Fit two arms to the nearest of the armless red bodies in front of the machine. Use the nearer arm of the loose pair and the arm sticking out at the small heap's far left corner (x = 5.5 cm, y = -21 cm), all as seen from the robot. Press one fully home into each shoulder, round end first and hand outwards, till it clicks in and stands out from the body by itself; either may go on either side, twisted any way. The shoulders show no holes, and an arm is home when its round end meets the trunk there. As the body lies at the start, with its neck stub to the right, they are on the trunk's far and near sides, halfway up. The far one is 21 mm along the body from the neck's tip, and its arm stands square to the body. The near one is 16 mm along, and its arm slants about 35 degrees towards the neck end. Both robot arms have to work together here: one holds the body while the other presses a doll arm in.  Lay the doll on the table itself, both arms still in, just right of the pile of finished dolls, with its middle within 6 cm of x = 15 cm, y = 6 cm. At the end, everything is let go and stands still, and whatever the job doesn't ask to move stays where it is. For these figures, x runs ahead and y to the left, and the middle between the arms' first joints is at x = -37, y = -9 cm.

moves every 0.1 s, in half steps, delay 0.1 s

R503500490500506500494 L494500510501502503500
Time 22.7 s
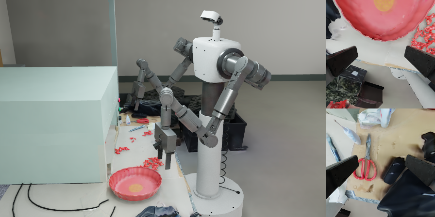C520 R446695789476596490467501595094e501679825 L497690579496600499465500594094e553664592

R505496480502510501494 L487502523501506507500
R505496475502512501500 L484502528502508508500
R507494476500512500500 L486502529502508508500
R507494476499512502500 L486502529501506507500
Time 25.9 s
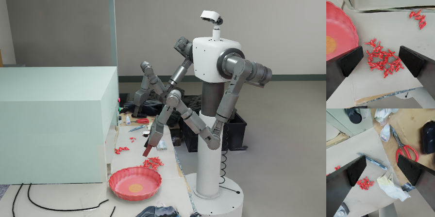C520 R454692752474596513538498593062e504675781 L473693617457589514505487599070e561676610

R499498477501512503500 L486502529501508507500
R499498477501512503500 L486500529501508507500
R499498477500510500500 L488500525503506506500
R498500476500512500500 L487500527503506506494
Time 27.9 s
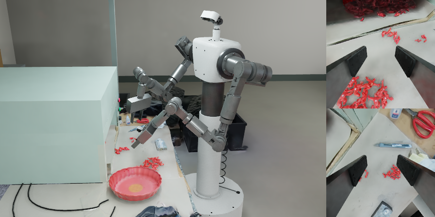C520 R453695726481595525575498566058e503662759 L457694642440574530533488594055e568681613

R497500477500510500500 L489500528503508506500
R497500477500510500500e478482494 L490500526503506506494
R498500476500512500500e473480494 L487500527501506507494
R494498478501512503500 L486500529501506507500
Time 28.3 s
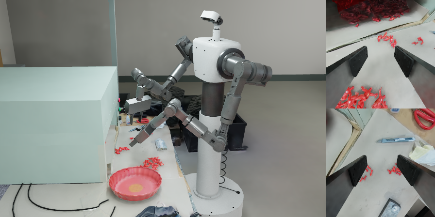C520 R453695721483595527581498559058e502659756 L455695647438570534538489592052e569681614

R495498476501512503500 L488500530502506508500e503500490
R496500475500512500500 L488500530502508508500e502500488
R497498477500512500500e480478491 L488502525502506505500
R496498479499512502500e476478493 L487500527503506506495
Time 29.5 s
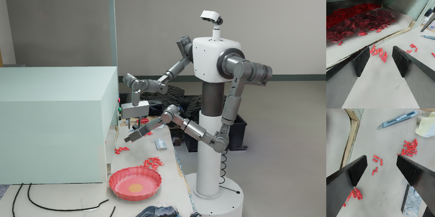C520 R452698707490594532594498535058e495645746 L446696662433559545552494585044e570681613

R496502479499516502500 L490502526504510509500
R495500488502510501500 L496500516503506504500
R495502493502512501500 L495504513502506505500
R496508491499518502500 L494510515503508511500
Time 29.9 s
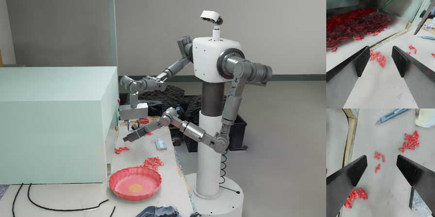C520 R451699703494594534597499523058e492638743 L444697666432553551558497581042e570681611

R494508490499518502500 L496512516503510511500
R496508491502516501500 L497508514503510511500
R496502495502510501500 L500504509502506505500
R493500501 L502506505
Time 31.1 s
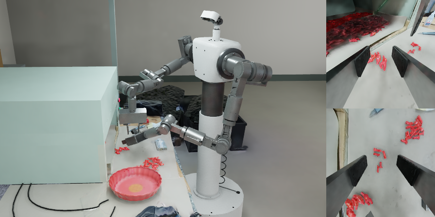C520 R451705701497594535599499511058e488632742 L442703668432547555564502577042e572681607

R496502503 L502504505
R497502501 L502502505
R497502501 L502502505
R496502503 L502504505
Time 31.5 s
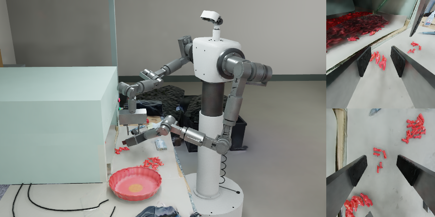C520 R451706701497594535599499511058e488632742 L442704668432547556564501577038e572681607

R497502501 L502504505
R497502501 L502502505
R495502502 L502502505
R495502502 L500502504
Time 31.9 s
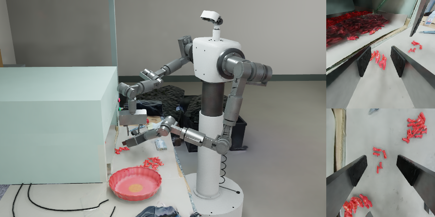C520 R451707701497594535599499511058e488632742 L442705668432547556564501577038e572681607

R497502501 L502502505
R497502501 L502502505
R497502501 L502502505
R497500501 L502500505
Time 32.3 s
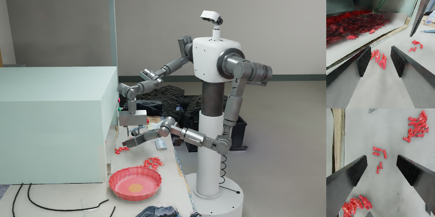C520 R451708701497594534599499511058e488632742 L442706668432547556564501577038e573681607

R495498502 L502498505
R495496502 L502498505
R497496501 L502498505
hold
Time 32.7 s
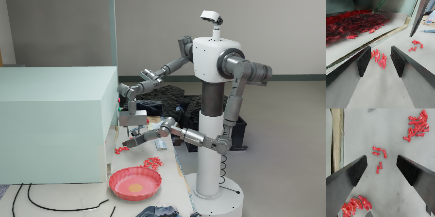C520 R451708701497594534599499510058e488633743 L442706668432547556564501577038e573681607

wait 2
R498506499500494500472 L503506499500500500492
R497514501500490500472 L504512497500500500492
R499516502500490500490 L504514497
R499514502500490500500 L504512497
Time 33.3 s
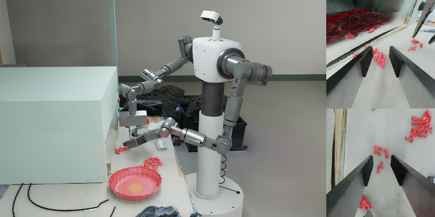C520 R451709700495594534599500515033e488633743 L442708668432547556564500577032e573682607

R499512502500492500479 L504510500500500500495
R499510502500494500479 L503510499500500500495
R500510500500494500491 L503510499
R498508499500494500500 L502508501
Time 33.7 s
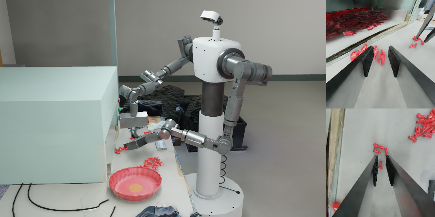C520 R451711700493594533598500521014e489636743 L443710668432547556564500577028e574682607

R500508500500494500500 L502506501
R500504500
R499504502 L500504500
R499506502 L500506500
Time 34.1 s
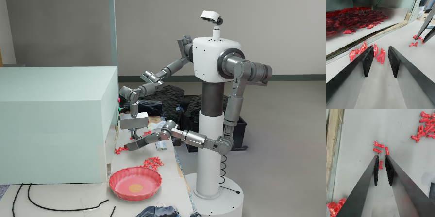C520 R451713700492594533597500524012e490637744 L443711668432547556564500577028e575682607

R500506500 L500506500
R500506500e510500494 L500506500
R500504500 L500504500
R502504501 L500504500
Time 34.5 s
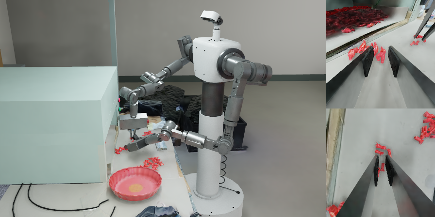C520 R449714701492594534597500523012e490637744 L443712668432547556564500577028e575682607

R500504500 L500504500
R500504500 L500504500
R500504500 L500504500
R500504500 L500504500
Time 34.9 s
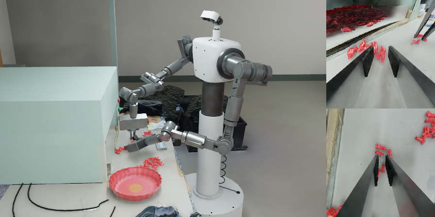C520 R449715701492594534597500523012e490637744 L443713668432547556564500577028e575682607

R500504500 L500506500
R500504500 L500504500
R500504500 L500504500
L500504500
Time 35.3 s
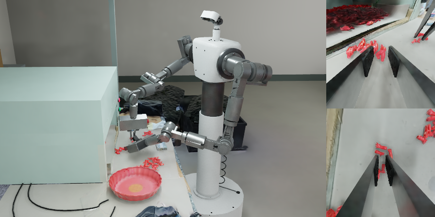C520 R449715701492594534597500523012e491637744 L443714668432547556564500577028e575682607

hold
hold
hold
hold
L500500500500502500485
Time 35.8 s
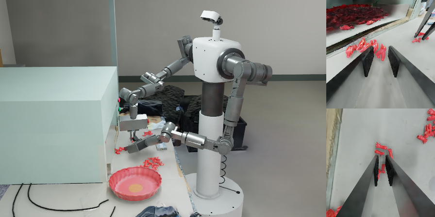C520 R449716701492594534597500523012e491637744 L443714668432547556564500577028e575682607

L500500500500502500485
L500500500500500500494
hold
hold
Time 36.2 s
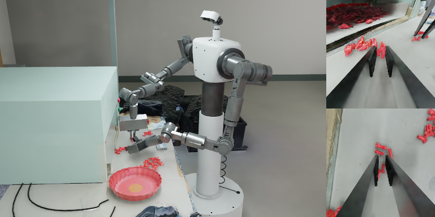C520 R449716701492594534597500523012e491637744 L444715668432547557564500577016e575682606

hold
L500500500500500500506
hold
R501502498 L504500497
R503502499 L507500495
R504500500 L506500494
R504500500 L506500494
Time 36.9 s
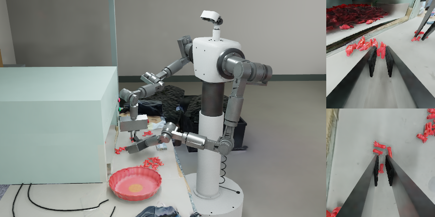C520 R450716701492594534597500524012e491637744 L444715668432547556564500577016e575682606

L505500496
L505500496
L505500496
L505500496
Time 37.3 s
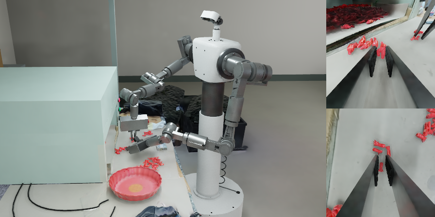C520 R450716701492594533597500524012e491638744 L445715667432547556564501577016e576682605

L504500497
L504500497
L502500497
L501500498500500500514
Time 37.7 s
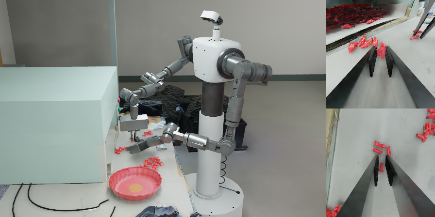C520 R450716701492594533597500524012e491638744 L446715666432547556564501577016e577682605

L502500501500500500511
hold
hold
hold
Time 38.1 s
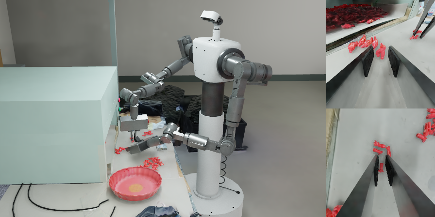C520 R450716701492594533597500524012e491638744 L446714666432547557564500577028e577682604

hold
L500502500500504500500
L497502501500508500500
L496502503500508500500
L496500503
L496500503500506500500
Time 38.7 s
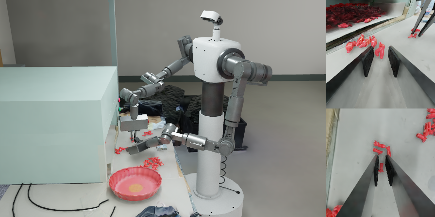C520 R450716701492594533597500524012e491638744 L446715666435547559567500574028e575681601

L498502503500510500500
L496502503500510500500
hold
hold
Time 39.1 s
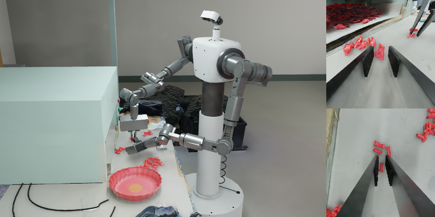C520 R450716701492594533597500524012e491638744 L445715667438547563571500570028e572678598

hold
hold
hold
hold
hold
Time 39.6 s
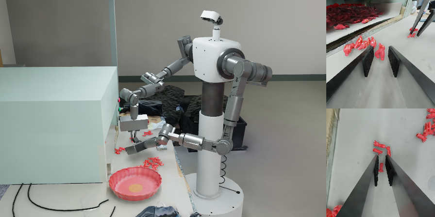C520 R450716701492594533597500524012e491638744 L445715667438547563571500570028e571678597

L498500499
L497500501
L495500502
L495498502
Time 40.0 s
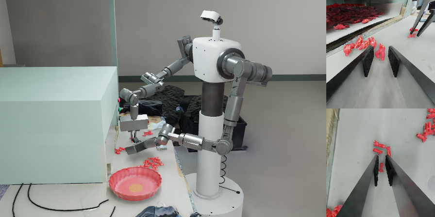C520 R450716701492594533597500524012e491638744 L445715667438547563571500570028e571678597

hold
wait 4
L497500501
hold
hold
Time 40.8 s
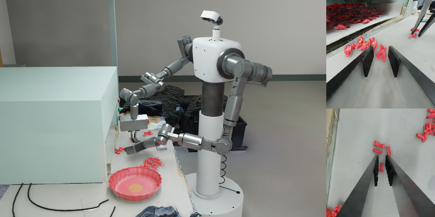C520 R450716701492594533597500524012e491638744 L444715667438547563571500570028e570678597

hold
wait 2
R500500500500500500488 L499500502500500500473
R500500500500500500488 L499500502500500500473
L500500500500500500484
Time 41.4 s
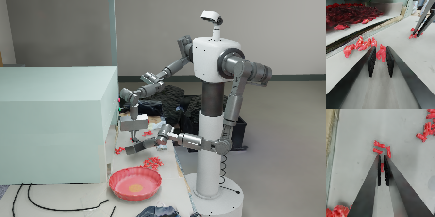C520 R450716701492594533597500524005e491638744 L444715667438547563571500570018e570678598

L500500500500500500484
L500500500500500500484
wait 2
R504496500
R512492500
R513494501 L500492500
R513498501 L502484501
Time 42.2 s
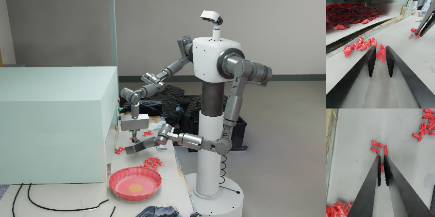C520 R452715700492594533597500524005e491639744 L444715667438547563571500570018e570677598

R512502502 L502482501
R512504502 L503482499
R508502502500500500514 L506478501498506508490
R502500501500500500512 L509474500497510517490
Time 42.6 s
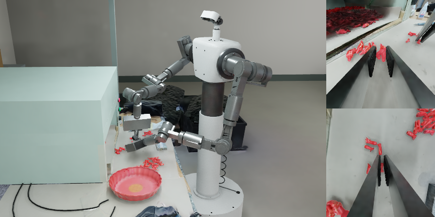C520 R455715700492594533597500524009e493641745 L445712668438547564572501569018e570677597

L511474501500510521490
L509482500499508513490
R499494497492502498500 L507482499499508513490
R500488496483506497500 L509476500498512520490
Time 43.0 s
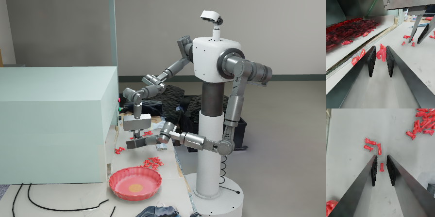C520 R455715700492594533597500524017e493641745 L446707668438541567576510565018e572676593

R499488497480508495500 L511472501500512521490
R501496498489504496500 L506484501501506510490
R502498492488504498500 L507486499500508512490
R503494483481506496500 L512478500498512520490
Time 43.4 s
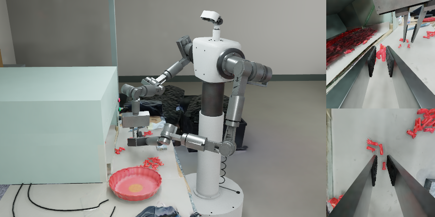C520 R454713700495597523598501520017e490647751 L448703668438534571579520559018e573675588

R503496483480506495500 L513476498501512519490
R501500487481506496500 L513476498501512519490
R502500488481508496500 L515476497500512521490
R502500488480508495500 L517476498500512521490
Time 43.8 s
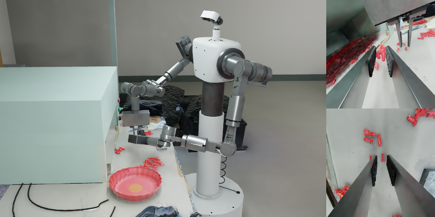C520 R456712696498600508599500515017e491652756 L451696668441524577579536550018e574674587

R501502494488504498500 L510486499501506510490
R501506498 L511486497501506510490
R499508497 L515480497500510516490
R499510497 L518478496499510518490
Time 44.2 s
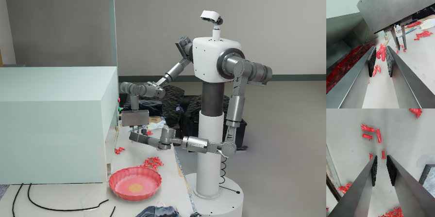C520 R455712695500600500599500513017e491655759 L454693667444518581578545544018e575675587

R500508500 L513484498499508513490
R500504500 L515484497499508513490
L519480495500510516490
L518478492500510516490
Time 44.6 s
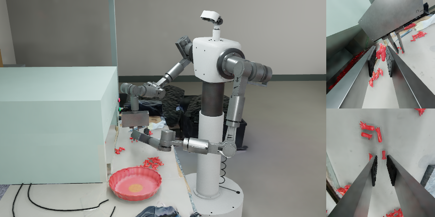C520 R455714695500600500599500512017e492655759 L457690667447513584575553539018e576676588

Re489498508 L516482495499508513490
Re488498509 L518482496498510515490
L519480495499512518490
L519480495501512519490
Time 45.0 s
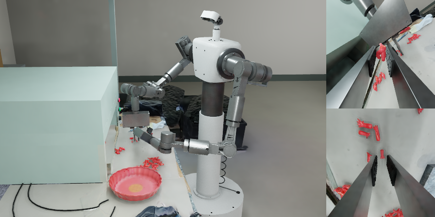C520 R456714694500600500599500513017e491655760 L462685666454507588570564532018e576676589

L514484496499508513490
L514486496499508513490
L516484495499510518490
L515482494500510516490
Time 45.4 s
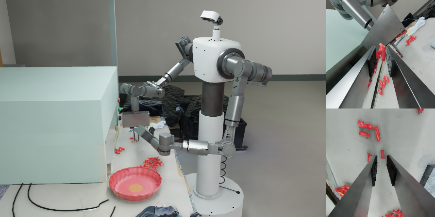C520 R456714694500600500599500513017e491655760 L465682665460502592564572526018e575676589

L514484496499508513490
L514486496499508513490
L514486496500508512490
L511486497500506509490
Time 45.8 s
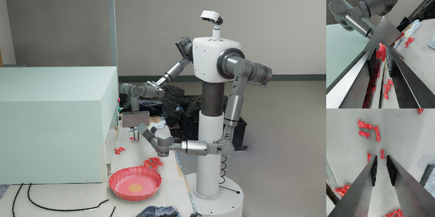C520 R456714694500600500599500513017e490655760 L468679664466499594558579522018e573675589

Re490498506 L509490496499506511490
Re489498508 L509492496500506509490
L508490498501504507490
L505492498501504507490
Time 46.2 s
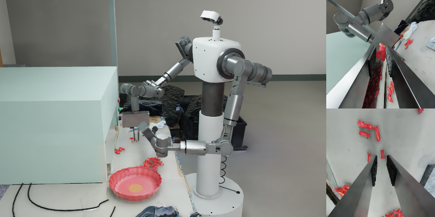C520 R456714694500600500599500513017e489655761 L470677663470497595553583519018e572674589

L505494498
L505492498e507506508
L505494498e509508508
L505496498
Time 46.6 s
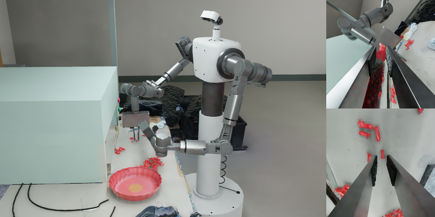C520 R456714694500600500599500513017e489655761 L471675663471496596551584519018e571674589

L505496498
L503496499
L503496499
L504496497
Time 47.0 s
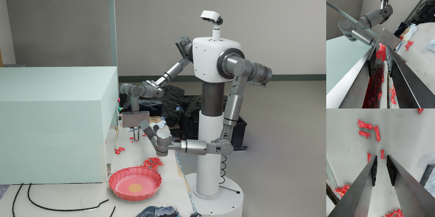C520 R456714694500600500599500513017e489655761 L472674663472496596551584519018e572674589

L504496497
L503498499
L503498499
L504496500
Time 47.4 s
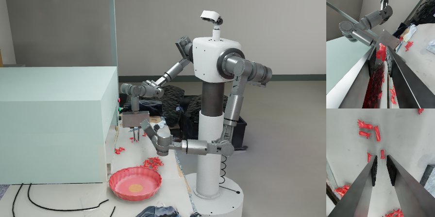C520 R456714694500600500599500513017e489655761 L473673663472496596551584518018e573675589

L503496499
L504498497
L504498497
L503498499
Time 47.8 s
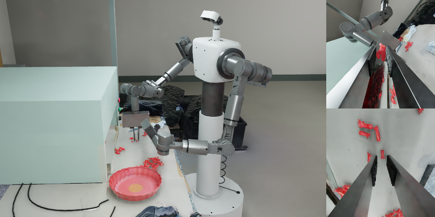C520 R456714694500600500599500513017e489655761 L474673663472496596551584518018e574675589

L503498499
Re493498505
Re492498507
hold
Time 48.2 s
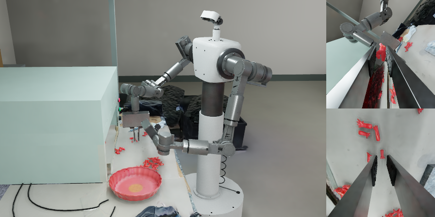C520 R456714694500600500599500513017e489655761 L474673662472496596551584518018e574675588

hold
hold
R500504500500498500500
R501506498500496500500
R503506499500494500500
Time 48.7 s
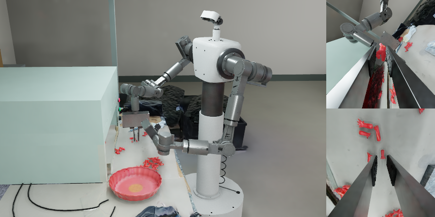C520 R456714694500600500599500513017e488655761 L474672662472496596551584518018e574675588

R503504499
R501504498500496500500
R501504498
hold
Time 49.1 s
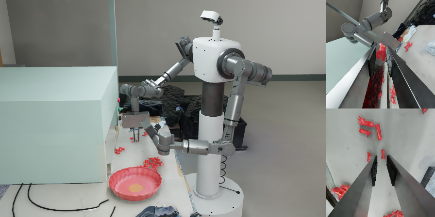C520 R456715694500600500599500516017e488655761 L474672662472496596551584518018e574675588

R500504500
R500506500
R500506500
R500504500
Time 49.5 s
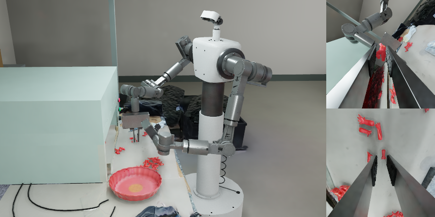C520 R456716694500600500599500517017e488655761 L474672662472496596551584518018e574675588

R500504500
R500504500
R503506499
R503504499
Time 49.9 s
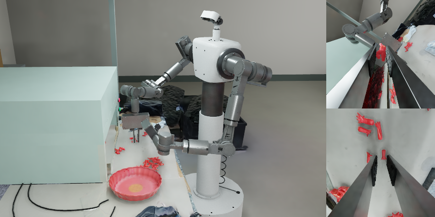C520 R456717694500600500599500517017e488655762 L474672662472496596551584518018e574675588

hold
hold
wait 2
R500500500500498500483
R500500500500498500483
